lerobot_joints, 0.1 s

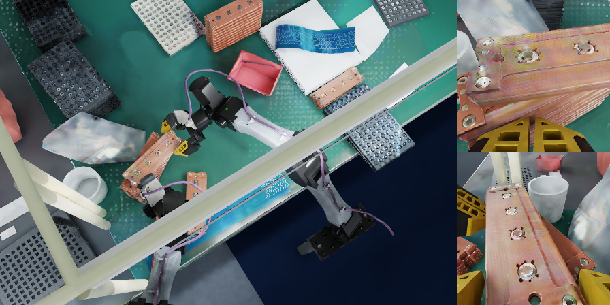R joints 18 134 112 -24 -64 -40, 484 2 167, 2 95 -32, 100 -3 -3, 68. L joints -37 97 51 13 -37 -21, 411 125 132, 90 8 -43, 8 -100 0, 0. Camera 58 72 1349, 25 -16 -96, -53 -85 0
{"right_j1.pos": 18.0, "right_j2.pos": 133.8, "right_j3.pos": 112.5, "right_j4.pos": -24.0, "right_j5.pos": -63.6, "right_j6.pos": -40.2, "right_grip.pos": 73, "left_j1.pos": -36.9, "left_j2.pos": 97.1, "left_j3.pos": 51.3, "left_j4.pos": 13.2, "left_j5.pos": -37.1, "left_j6.pos": -20.6, "left_grip.pos": 0}

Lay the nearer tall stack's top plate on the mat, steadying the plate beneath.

{"right_j1.pos": 15.2, "right_j2.pos": 121.1, "right_j3.pos": 96.2, "right_j4.pos": -8.5, "right_j5.pos": -61.9, "right_j6.pos": -33.2, "right_grip.pos": 45, "left_j1.pos": -36.9, "left_j2.pos": 97.1, "left_j3.pos": 51.3, "left_j4.pos": 13.2, "left_j5.pos": -37.1, "left_j6.pos": -20.5, "left_grip.pos": 0}
